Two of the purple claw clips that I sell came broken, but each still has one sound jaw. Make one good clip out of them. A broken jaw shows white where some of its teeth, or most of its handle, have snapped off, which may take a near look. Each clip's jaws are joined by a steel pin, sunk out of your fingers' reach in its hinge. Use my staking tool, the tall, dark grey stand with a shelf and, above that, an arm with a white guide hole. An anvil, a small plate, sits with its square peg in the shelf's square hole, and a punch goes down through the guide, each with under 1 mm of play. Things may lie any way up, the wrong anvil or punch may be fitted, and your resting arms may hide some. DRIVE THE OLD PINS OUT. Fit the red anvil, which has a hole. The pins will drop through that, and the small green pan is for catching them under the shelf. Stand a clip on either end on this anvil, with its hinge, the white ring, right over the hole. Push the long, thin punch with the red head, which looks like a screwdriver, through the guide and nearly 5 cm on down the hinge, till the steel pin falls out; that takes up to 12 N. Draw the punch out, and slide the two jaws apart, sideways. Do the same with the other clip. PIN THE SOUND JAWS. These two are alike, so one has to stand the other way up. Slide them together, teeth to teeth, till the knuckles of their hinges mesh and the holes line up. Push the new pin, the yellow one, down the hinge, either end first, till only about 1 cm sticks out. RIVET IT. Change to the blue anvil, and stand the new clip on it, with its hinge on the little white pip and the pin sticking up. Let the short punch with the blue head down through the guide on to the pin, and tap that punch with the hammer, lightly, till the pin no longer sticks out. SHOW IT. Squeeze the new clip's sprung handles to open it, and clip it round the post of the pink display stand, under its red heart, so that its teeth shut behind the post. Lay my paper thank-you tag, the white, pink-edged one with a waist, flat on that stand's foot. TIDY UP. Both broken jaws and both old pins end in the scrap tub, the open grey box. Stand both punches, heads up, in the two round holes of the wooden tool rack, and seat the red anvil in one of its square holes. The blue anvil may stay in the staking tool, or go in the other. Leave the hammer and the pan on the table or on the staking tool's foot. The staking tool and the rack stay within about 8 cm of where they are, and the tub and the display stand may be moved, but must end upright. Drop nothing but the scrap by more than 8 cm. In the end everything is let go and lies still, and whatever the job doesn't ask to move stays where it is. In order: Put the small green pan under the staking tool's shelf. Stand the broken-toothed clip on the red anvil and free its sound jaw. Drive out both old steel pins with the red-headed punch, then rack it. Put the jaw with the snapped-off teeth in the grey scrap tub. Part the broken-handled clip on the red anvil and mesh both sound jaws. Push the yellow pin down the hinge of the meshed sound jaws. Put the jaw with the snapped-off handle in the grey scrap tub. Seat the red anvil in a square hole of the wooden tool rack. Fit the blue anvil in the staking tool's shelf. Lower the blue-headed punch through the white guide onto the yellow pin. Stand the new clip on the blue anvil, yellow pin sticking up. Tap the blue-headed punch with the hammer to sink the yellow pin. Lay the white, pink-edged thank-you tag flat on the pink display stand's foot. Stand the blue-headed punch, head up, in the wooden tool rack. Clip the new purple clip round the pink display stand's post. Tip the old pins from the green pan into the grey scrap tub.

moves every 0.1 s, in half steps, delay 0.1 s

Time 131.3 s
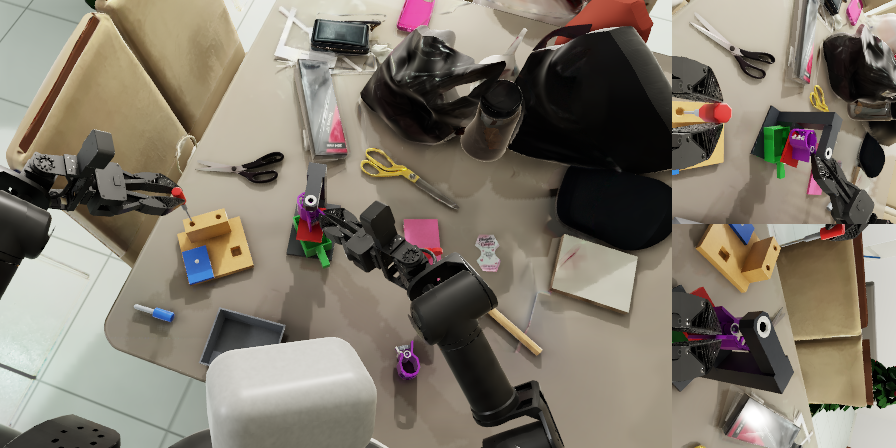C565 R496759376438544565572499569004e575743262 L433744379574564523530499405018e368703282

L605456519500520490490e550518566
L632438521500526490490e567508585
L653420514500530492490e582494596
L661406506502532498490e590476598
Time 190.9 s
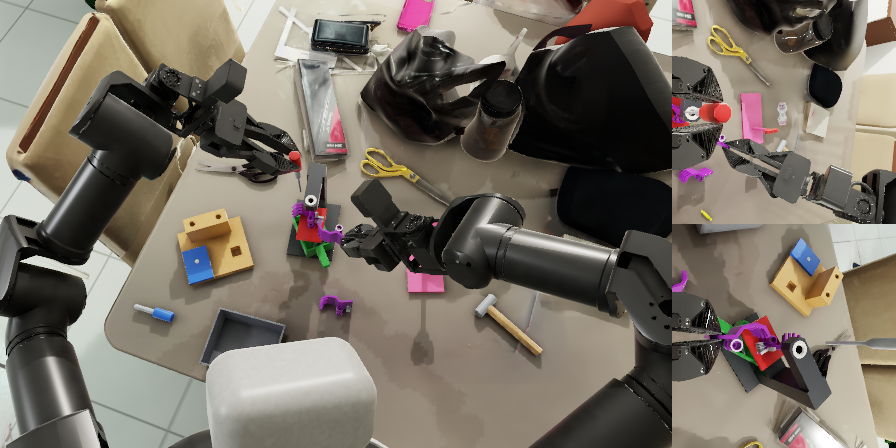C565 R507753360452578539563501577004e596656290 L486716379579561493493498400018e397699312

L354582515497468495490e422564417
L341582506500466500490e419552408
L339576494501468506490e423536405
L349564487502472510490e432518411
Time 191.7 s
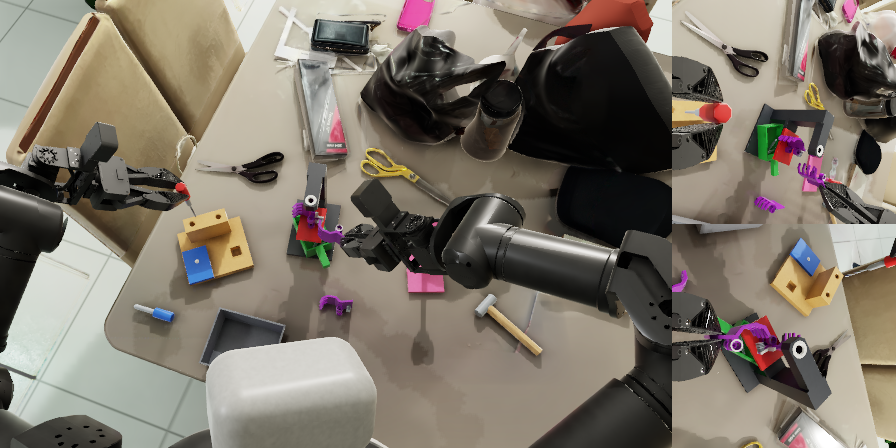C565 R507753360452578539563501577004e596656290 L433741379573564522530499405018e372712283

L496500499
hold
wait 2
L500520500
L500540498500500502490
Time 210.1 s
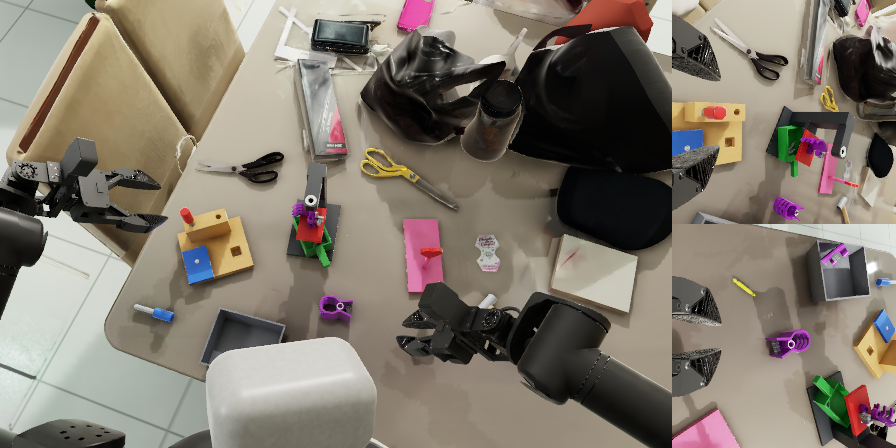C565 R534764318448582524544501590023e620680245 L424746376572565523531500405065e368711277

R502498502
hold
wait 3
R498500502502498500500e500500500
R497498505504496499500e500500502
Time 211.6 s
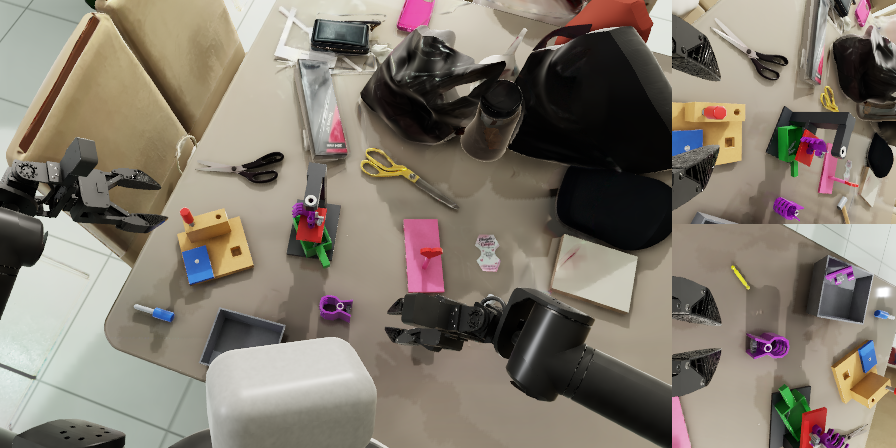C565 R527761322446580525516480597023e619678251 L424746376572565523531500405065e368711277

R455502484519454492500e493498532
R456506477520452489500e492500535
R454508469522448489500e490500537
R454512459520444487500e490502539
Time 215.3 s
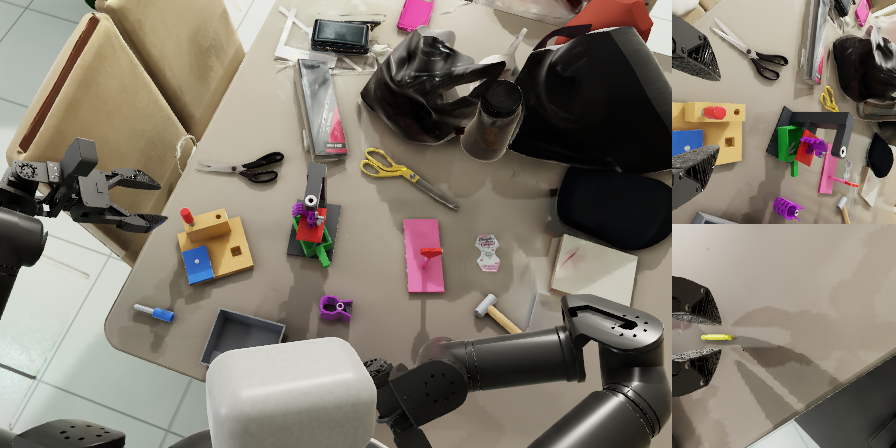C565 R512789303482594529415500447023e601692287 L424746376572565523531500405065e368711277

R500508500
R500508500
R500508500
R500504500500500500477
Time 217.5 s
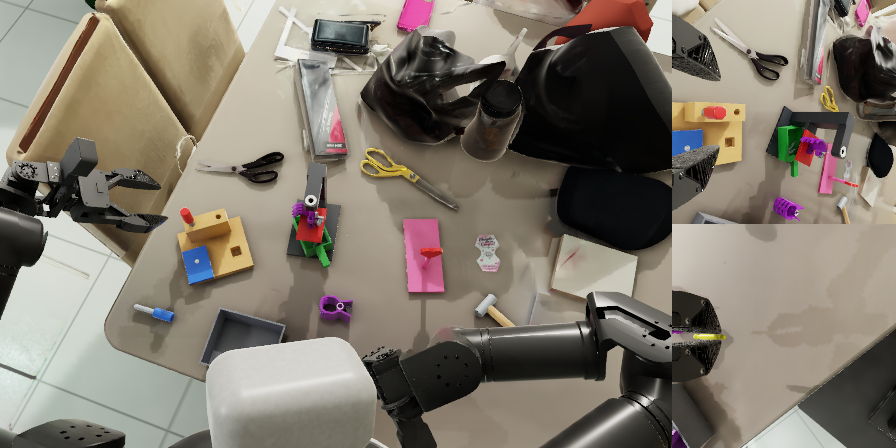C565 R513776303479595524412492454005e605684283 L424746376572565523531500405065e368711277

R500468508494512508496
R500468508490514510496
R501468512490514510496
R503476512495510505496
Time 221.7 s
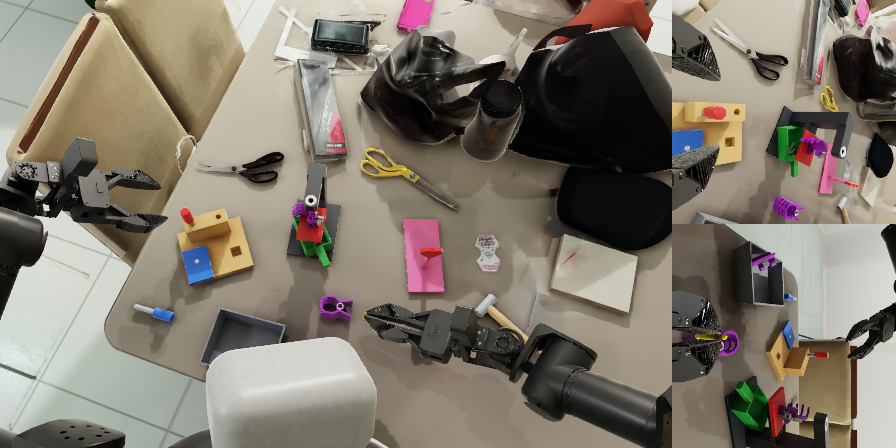C565 R518767326413534536538500593005e617689256 L424746376572565523531500405065e368711277

hold
hold
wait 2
R491504504
R480506513
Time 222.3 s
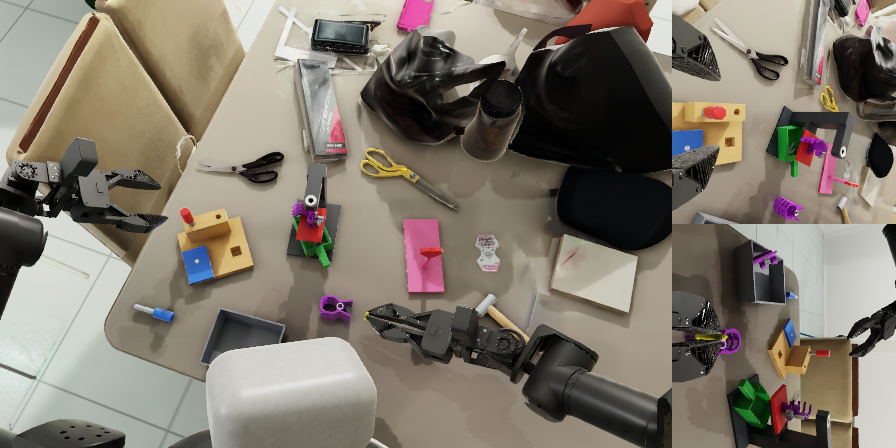C565 R518767326413534536539500592005e617689257 L424746376572565523531500405065e368711277

R475504516
R477504517
R483504514
R483506514
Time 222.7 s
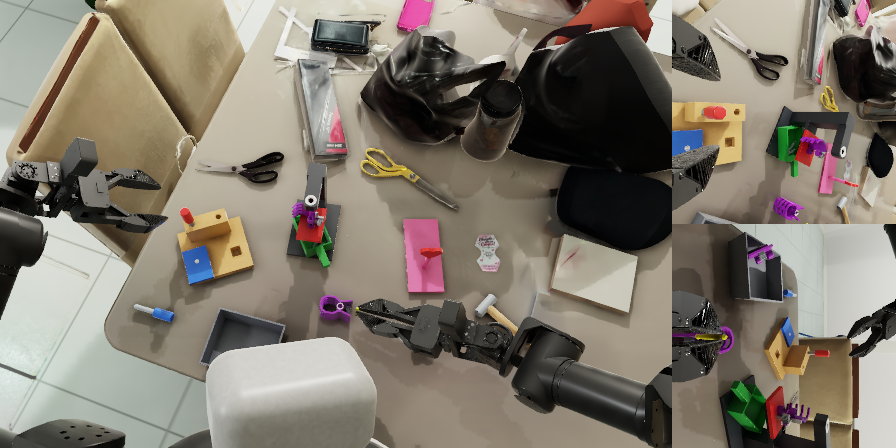C565 R513768329413534536538500592005e616690261 L424746376572565523531500405065e368711277

R483506514
R481504515500498500496
R485504514
R486504511
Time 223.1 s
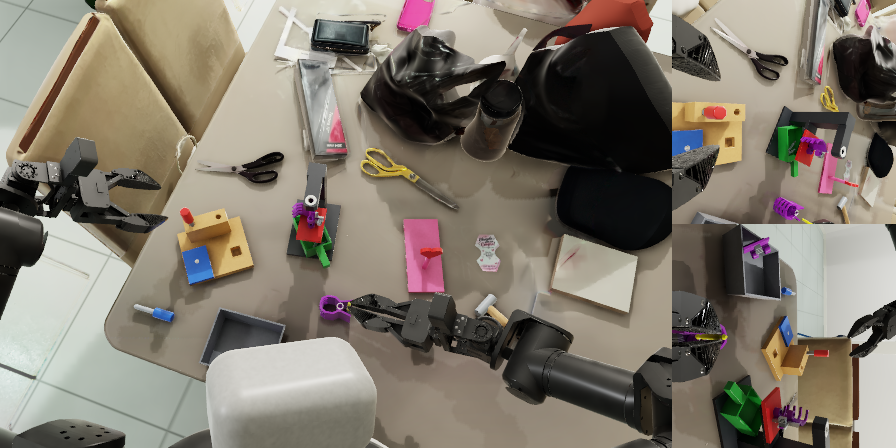C565 R510768332413534535538500593005e614691266 L424746376572565523531500405065e368711277

R488506511
R492504508
R493504506
R495506505
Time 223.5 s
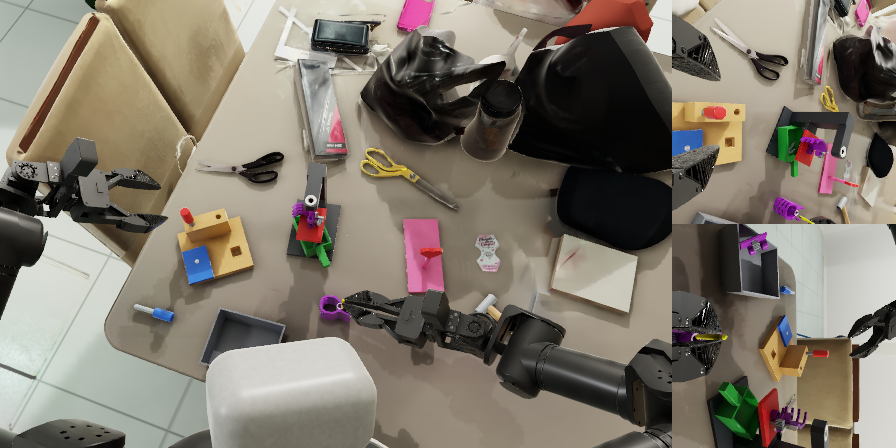C565 R507769333413534535537500593005e613692269 L424746376572565523531500405065e368711277

R495506507
R495506507
R497506505
R498508502
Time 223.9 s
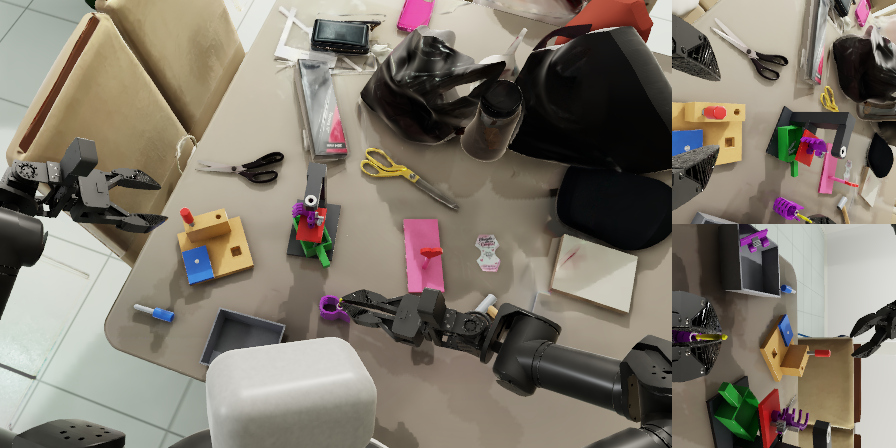C565 R506770334413534535537500593005e612693270 L424746376572565523531500405065e368711277

R500506502
R500506502
R500508502
R500508502
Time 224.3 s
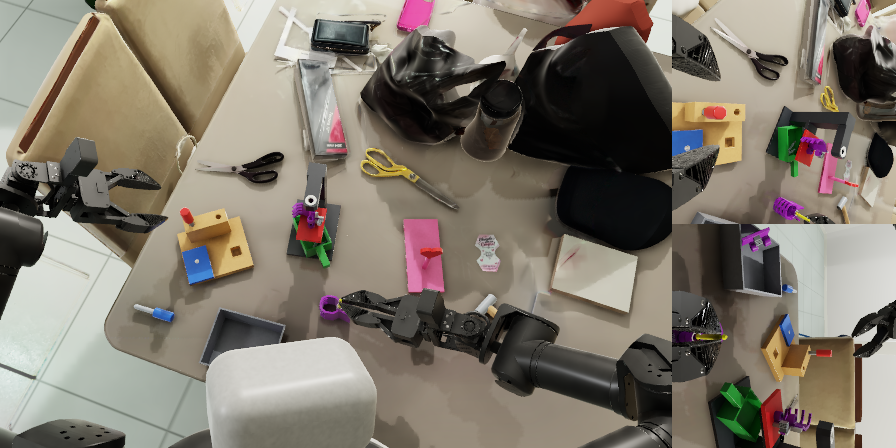C565 R506772334413534535538500593005e611694271 L424746376572565523531500405065e368711277

R500506502
R500506502
R500506502
R500506502
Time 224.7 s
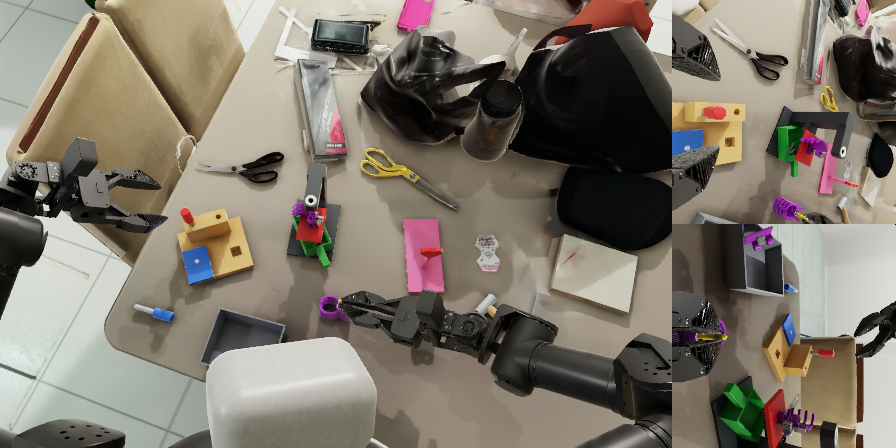C565 R506773334413534535538500593005e611694271 L424746376572565523531500405065e368711277

R500508500
R502510500
R502508500
R502510498
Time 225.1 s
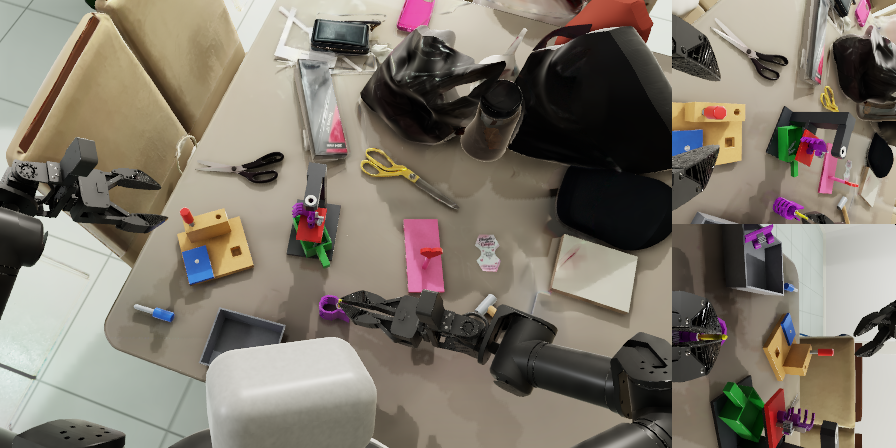C565 R506773335413534536538500593005e610695272 L424746376572565523531500405065e368711277

R502514498
R503516497
R503516497
R503514497
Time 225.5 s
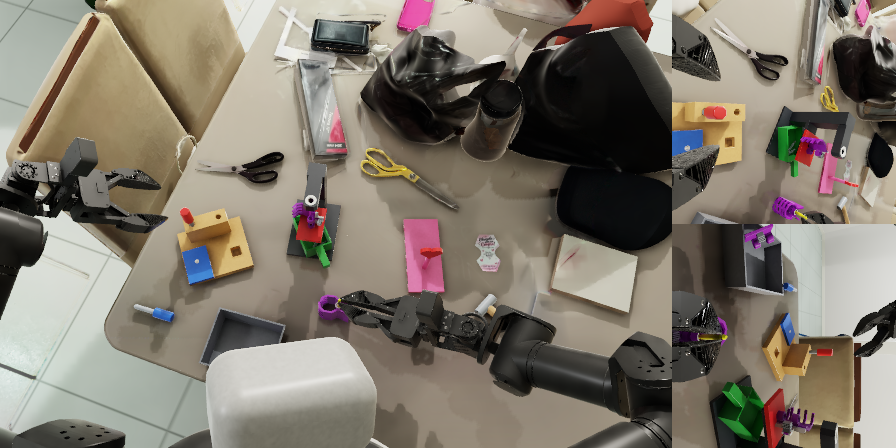C565 R505774335413533536538500593005e610696272 L424746376572565523531500405065e368711277

R503512497
R503510497
R503508497
hold
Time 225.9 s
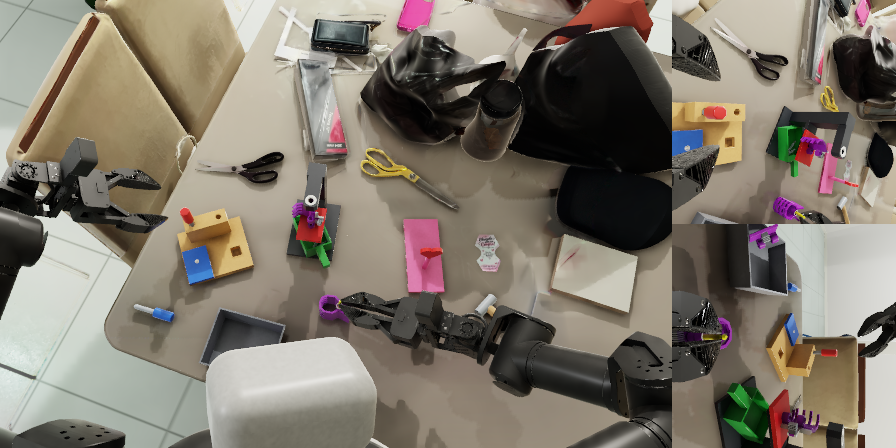C565 R506775335413534535538500593005e610696272 L424746376572565523531500405065e368711277

hold
R502510500
R502518500
R502516498
R502510498
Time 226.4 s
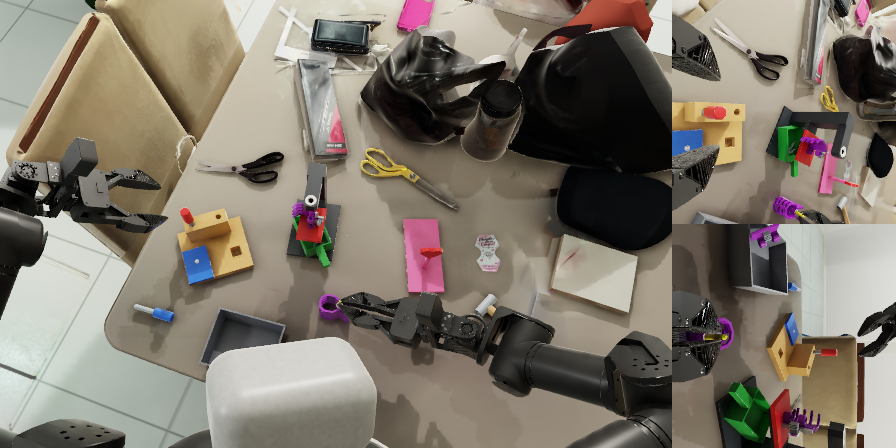C565 R506776335413533536538500593005e609697273 L424746376572565523531500405065e368711277

R502504500500500498514
R502504500500500498510
R500502500500500500507
R498496502
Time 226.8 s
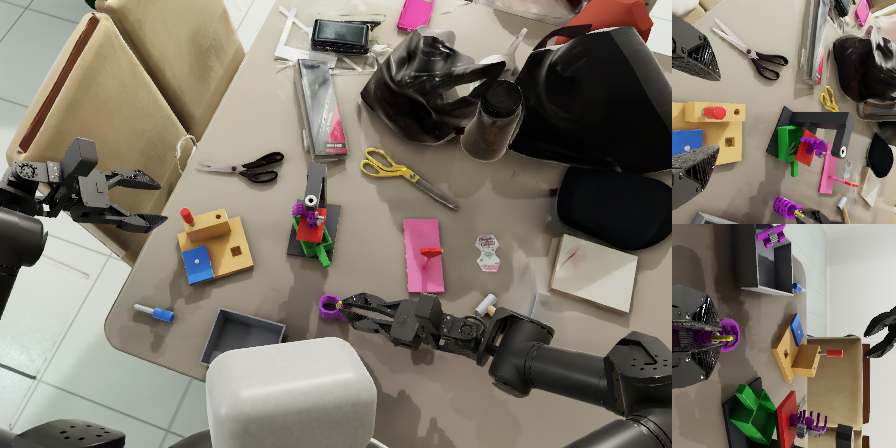C565 R506778334413535535538500593013e609697273 L424746376572565523531500405065e368711277

hold
R498496502
hold
R496486501
R494474501
R495478503
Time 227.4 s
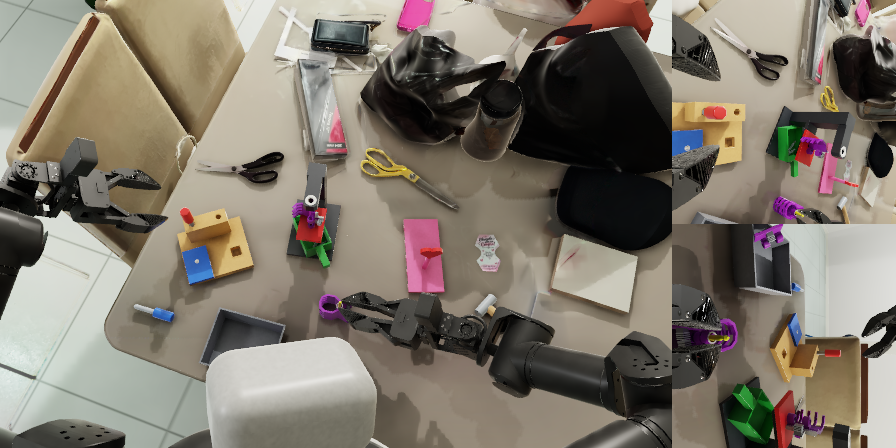C565 R506776334413535535538500593013e610696273 L424746376572565523531500405065e368711277

R495478503
R494474501
R496478501
R494490501500500500487
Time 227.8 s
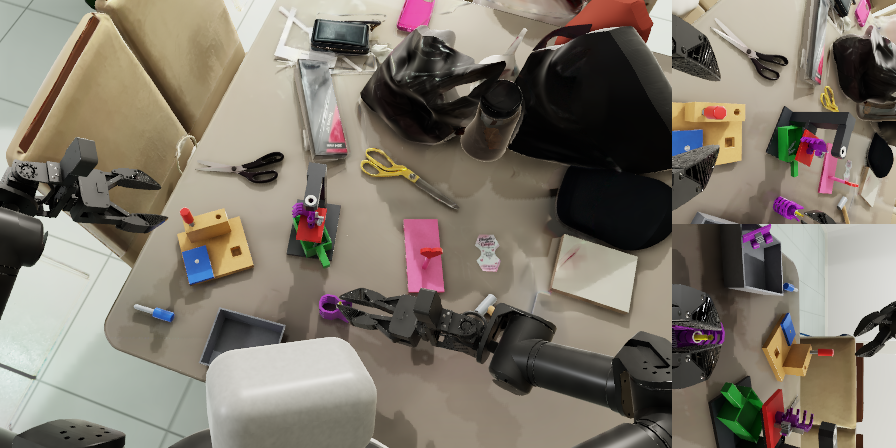C565 R505771335413534536538500593013e611694272 L424746376572565523531500405065e368711277

R490498502498500500487
R489496505500500500492
R495498503
hold
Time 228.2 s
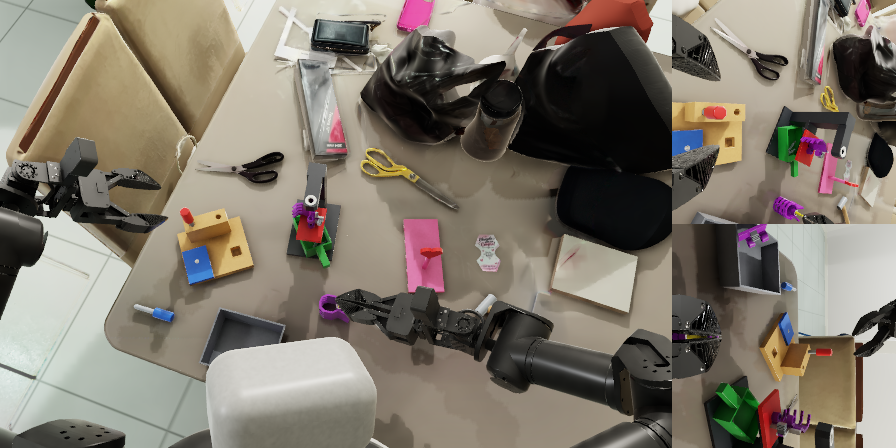C565 R504771336413535536538500592000e610694272 L424746376572565523531500405065e368711277

R498502498
R498504498
R500508500
R500508500
R500508500
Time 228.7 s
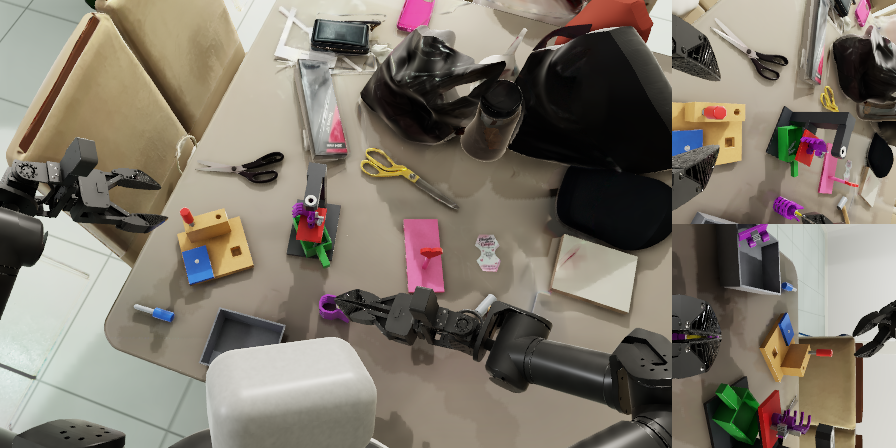C565 R503772336413535536538500593000e610694273 L424746376572565523531500405065e368711277

R502508500
R502510500
R502512500
R503512497
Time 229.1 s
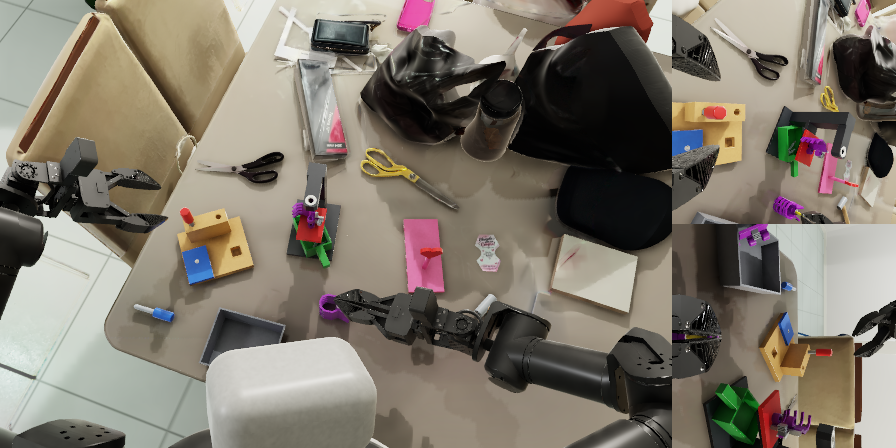C565 R503773336413534536538500593000e610695273 L424746376572565523531500405065e368711277

R505514497
R505516497
R503518497
R503516497
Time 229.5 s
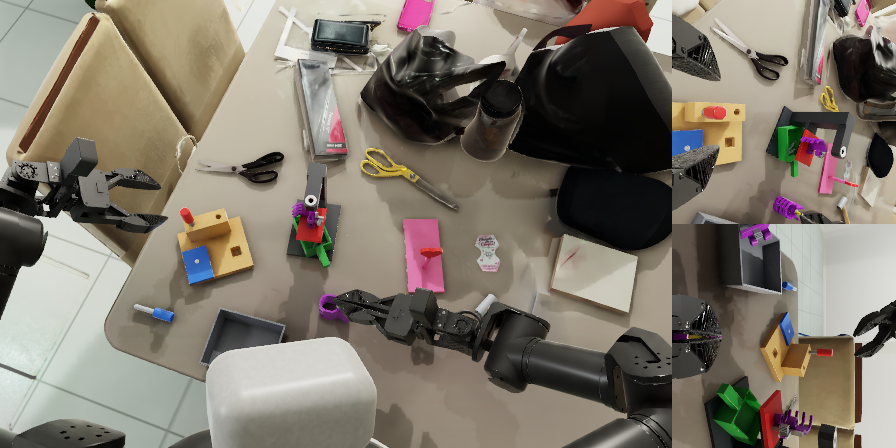C565 R503774336413534536538499593000e609696274 L424746376572565523531500405065e368711277

R503514497
R505512497
R505510497
R503510497
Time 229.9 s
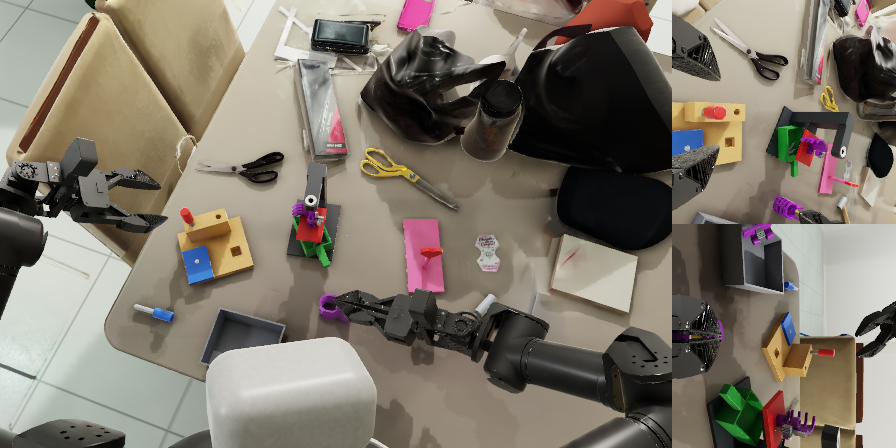C565 R503774336413534536538500593000e609696274 L424746376572565523531500405065e368711277

R503510497
R503510497
R503508497
R503506497
R502506498
R502504498
hold
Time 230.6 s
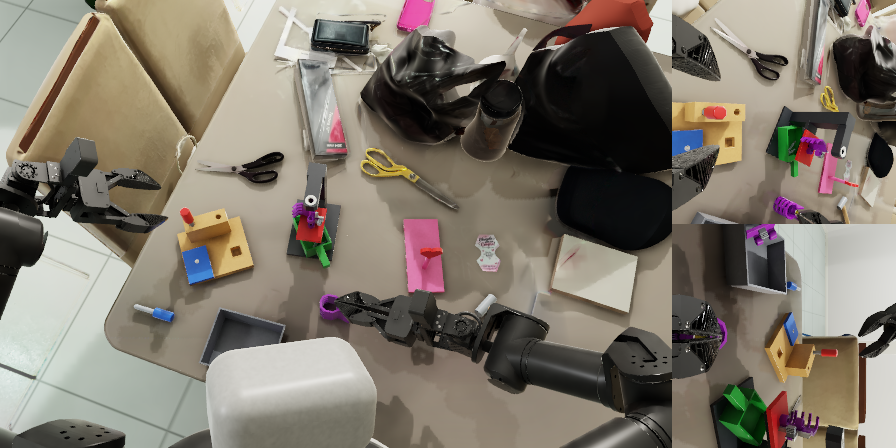C565 R503775336413534536538500593000e609696274 L424746376572565523531500405065e368711277

hold
R500488500
R500476500
R498464500
R502460500501498504530
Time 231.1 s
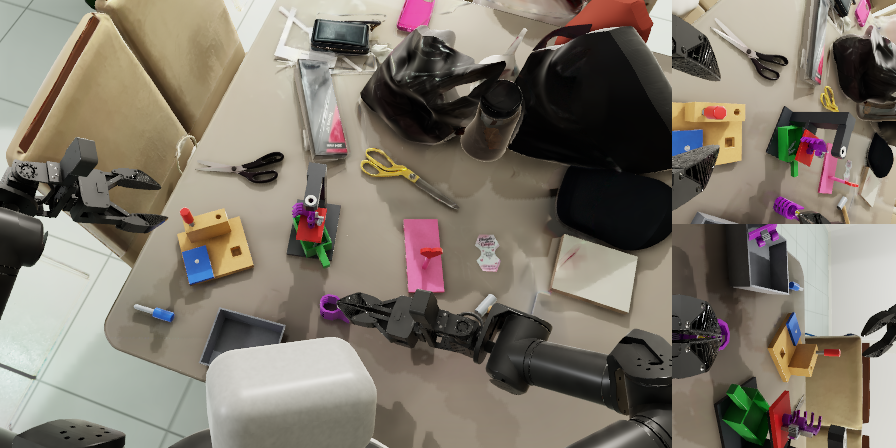C565 R505774335414536536538500592000e610694272 L424746376572565523531500405065e368711277

R510464498501498504530
R516468498503500503525
R516468496503500503510
R515468494
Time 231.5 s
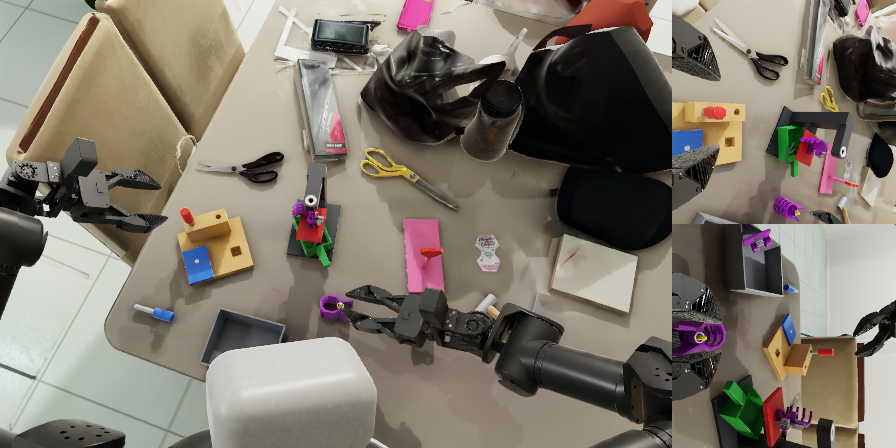C565 R508770334413536535538501593028e613692269 L424746376572565523531500405065e368711277

R513468495
R503474497
R496482501
R494486501
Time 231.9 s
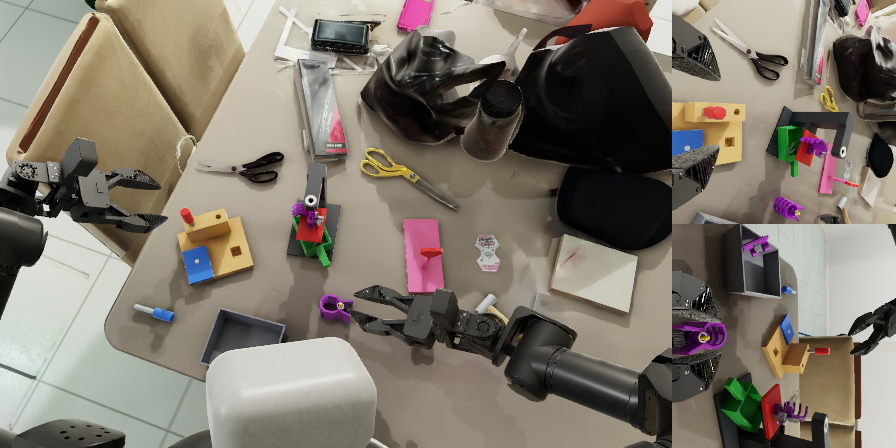C565 R511767332413536535538501593030e615690265 L424746376572565523531500405065e368711277

R495486503
R495486503
R495488503
R494490501
R496494501
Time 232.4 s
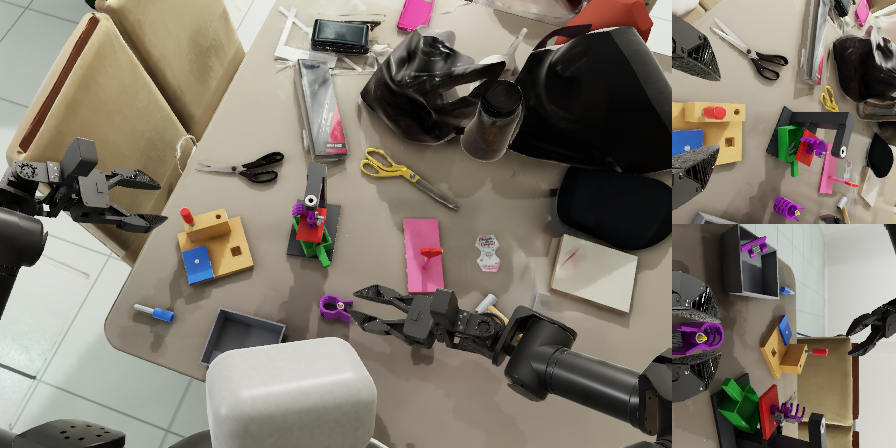C565 R511766333413535535538500593030e615690264 L424746376572565523531500405065e368711277

R496494501
R498496502
hold
hold
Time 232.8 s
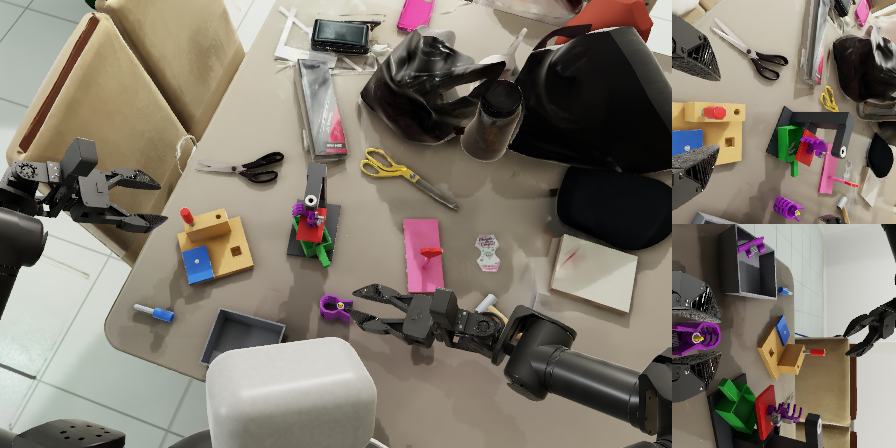C565 R510766333413534535537500593030e614690266 L424746376572565523531500405065e368711277

hold
R502506518500500498500e494500512
R500514564500496490500e481502543
R497512620498494484500e464504576
R483486660501494487500e448504596
R468460665501496494500e438502596
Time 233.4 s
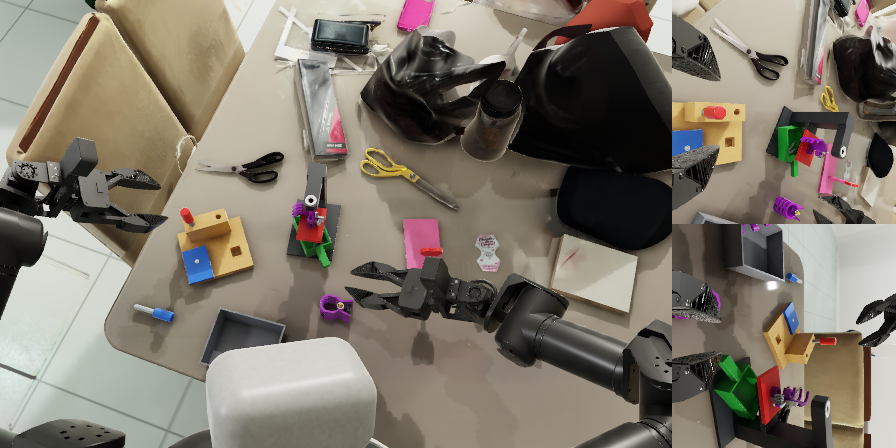C565 R508767353415542531534500594030e608690277 L424746376572565523531500405065e368711277

R460446638500498498500e441500581
R469454589500500502500e458498551
R488480538e482500521
R502502508
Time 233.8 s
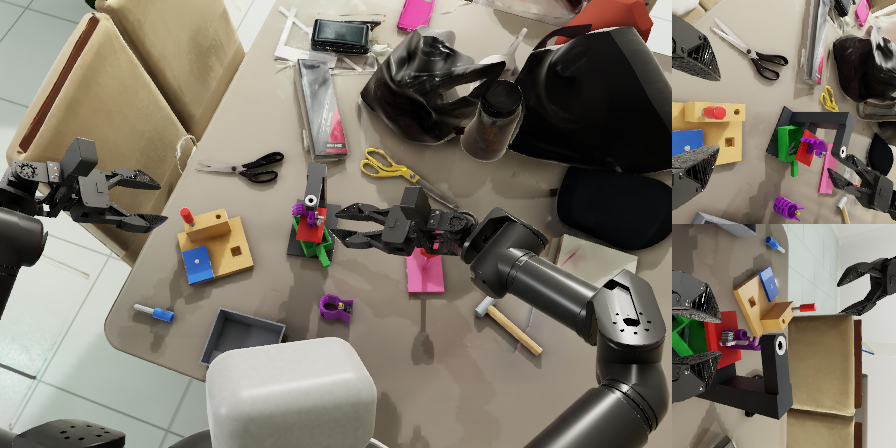C565 R502759372414542530533500595030e600690289 L424746376572565523531500405065e368711277

R502504500
R502504500
R502504500
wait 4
R490506502
R479512505500498500500
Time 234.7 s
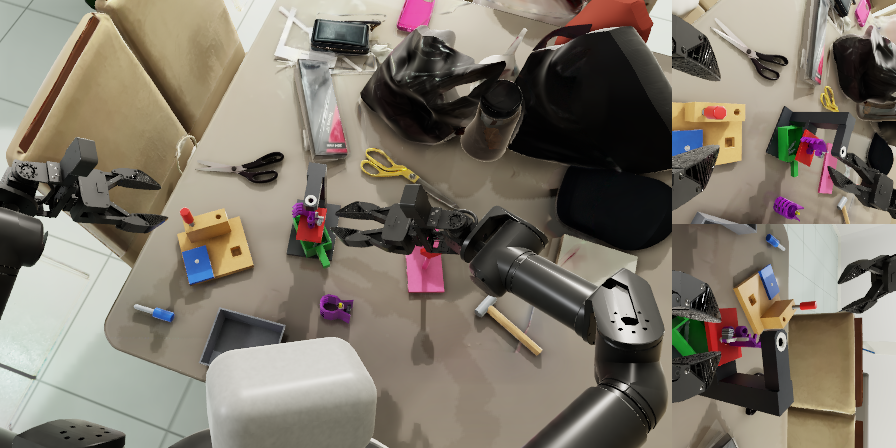C565 R502760372414542530533500594030e599691290 L424746376572565523531500405065e368711277

R482508504
R487504505
R485506507
R481506506
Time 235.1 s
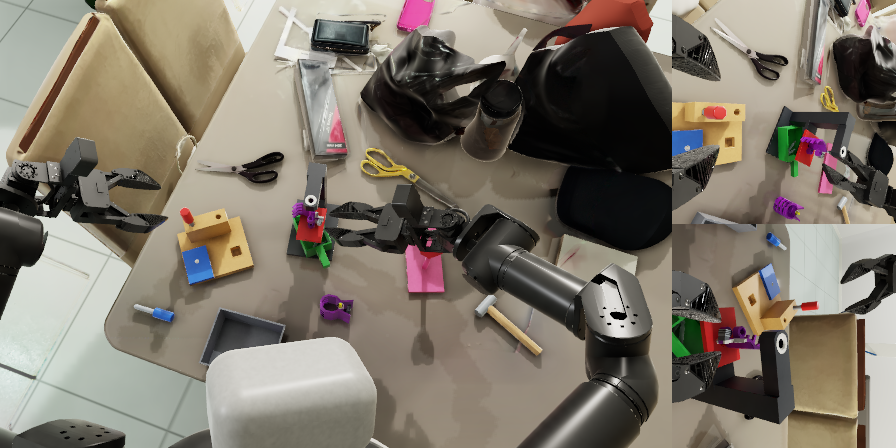C565 R498762373414542529532500595030e597692292 L424746376572565523531500405065e368711277

R483506506
R485504506
R487504505
R493502506500500500470
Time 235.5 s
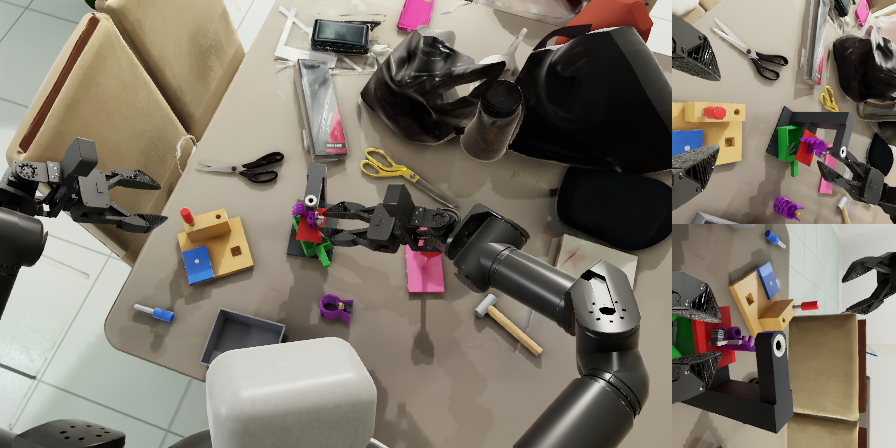C565 R496763374414542529532500595030e595693294 L424746376572565523531500405065e368711277

R498500502500500500470
R500498502500500500480
R500498500500500500491
R500498500500500500491
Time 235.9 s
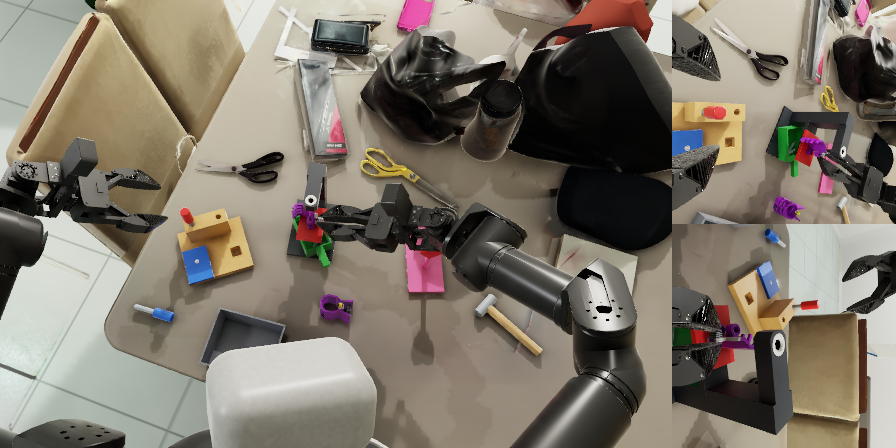C565 R495763374414542529532500595010e594693294 L424746376572565523531500405065e368711277

R500498500500500500491
R507492496
R517484492
R513486493
R514494491
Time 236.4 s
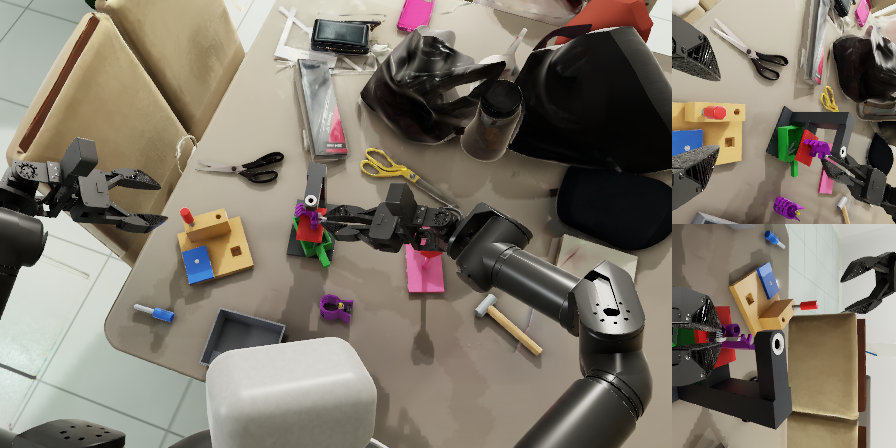C565 R497762374414542529532500595010e596692293 L424746376572565523531500405065e368711277

R519498485
R526496486
R524494486
R524494486
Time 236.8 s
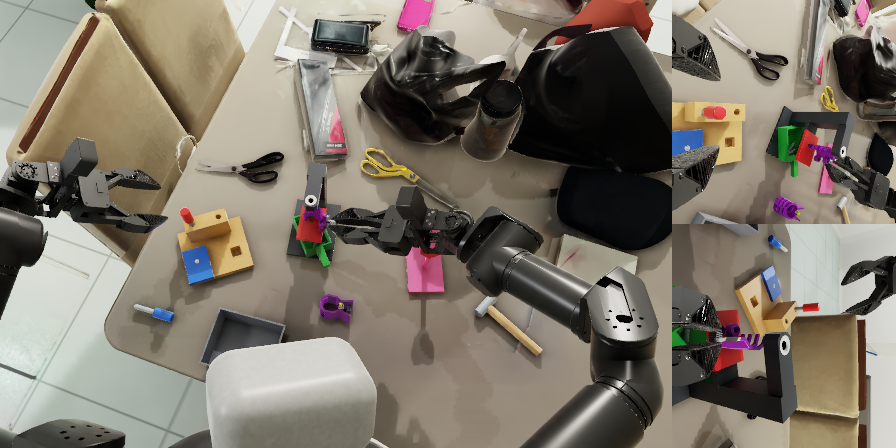C565 R502761372414543529532500595010e599691290 L424746376572565523531500405065e368711277

R523496484
R523496484
R520496487
R518488488
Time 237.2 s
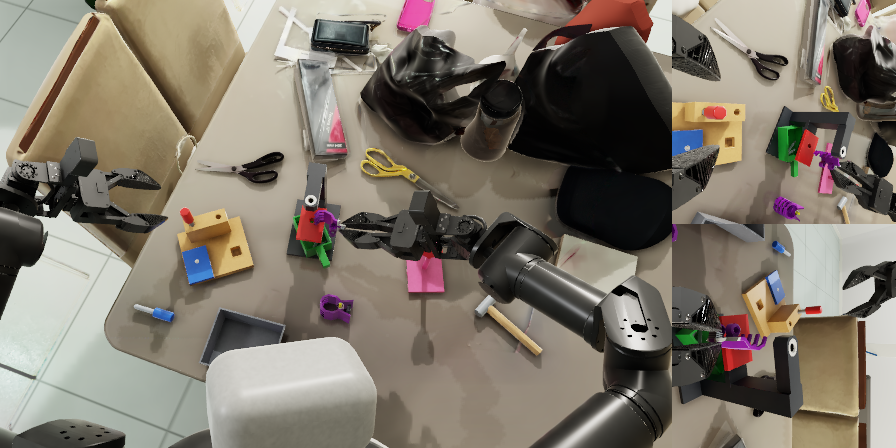C565 R507761369414543529532500595010e602690286 L424746376572565523531500405065e368711277

R516482488
R516478490
R516478490
R512484491
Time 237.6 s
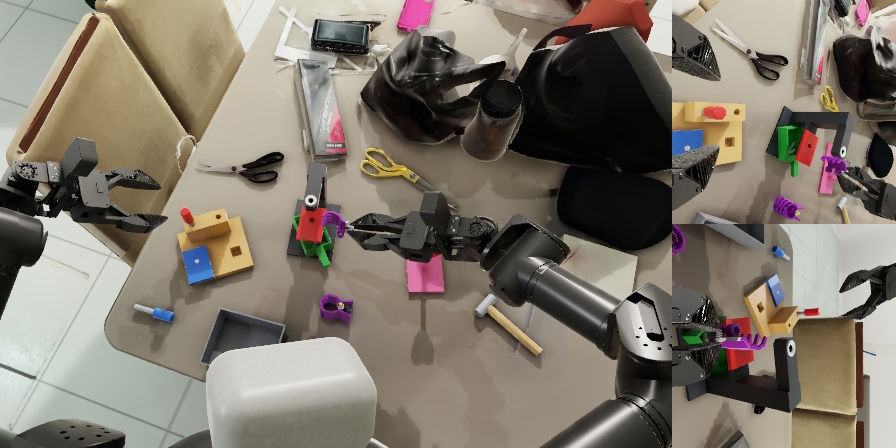C565 R511757367414542529532500595010e605688283 L424746376572565523531500405065e368711277

R507482494
R501476496
R500468498
R500464498
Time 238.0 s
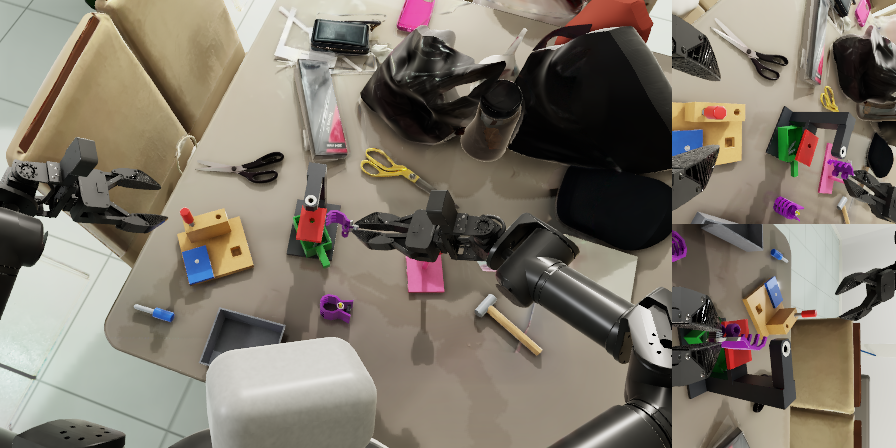C565 R512754366414543529532501595010e607686281 L424746376572565523531500405065e368711277

R500474498
R500486498
R500496498
hold
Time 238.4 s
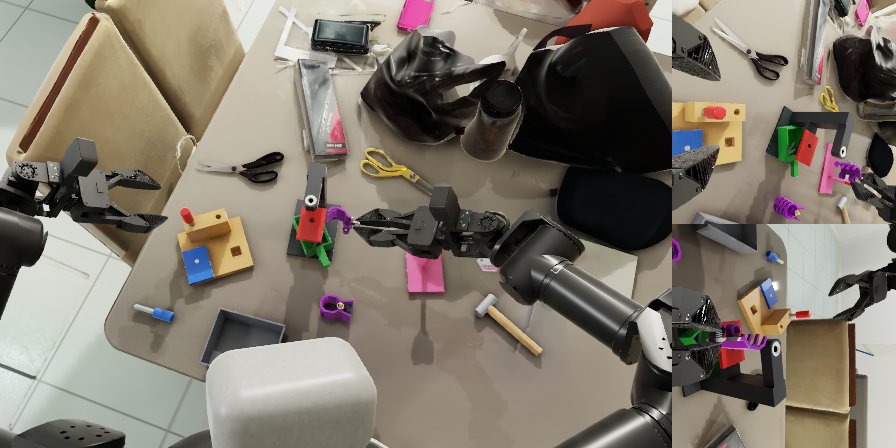C565 R513750366414543529532500595010e608684280 L424746376572565523531500405065e368711277

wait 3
R491510486e500500500
R470542447499496494490e501504496
R447578393497488488490e505508493
R427592342498482490490e504510491
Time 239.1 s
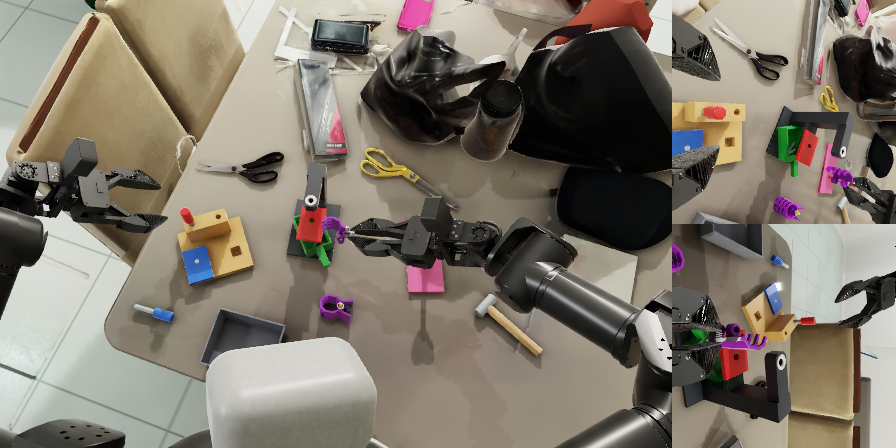C565 R508755359415545527530499595010e608685279 L424746376572565523531500405065e368711277

R417586306497482495490e506510488
R414560288496482499490e507510486
R419522291497484505490e507508486
R432492312496488511490e507506486
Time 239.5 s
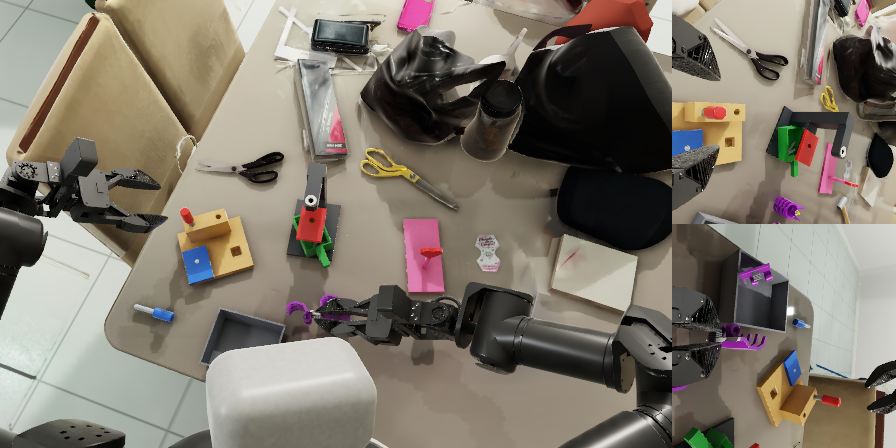C565 R492769321414548517519498598010e609687277 L424746376572565523531500405065e368711277

R448476354497492513490e506506488
R470480413498496509490e505504493
R490490463e501502496
R500498492
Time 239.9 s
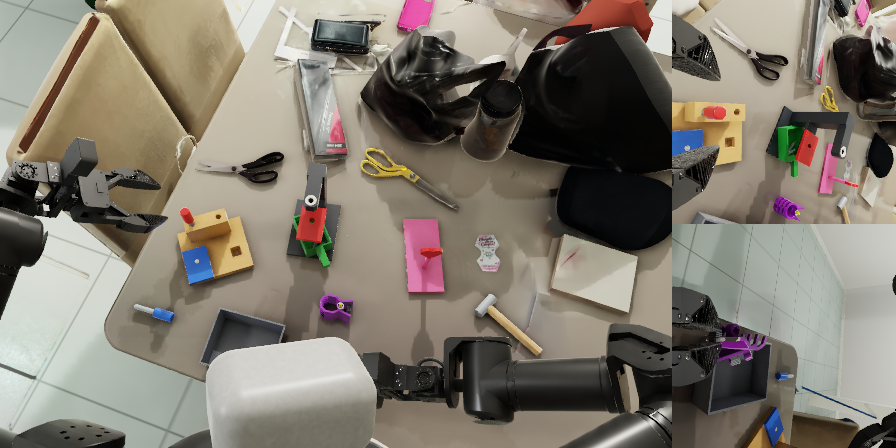C565 R483766296410542512513500599010e610688276 L424746376572565523531500405065e368711277

hold
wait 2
R493510504500498500490
R487520507
R488526511500498498490
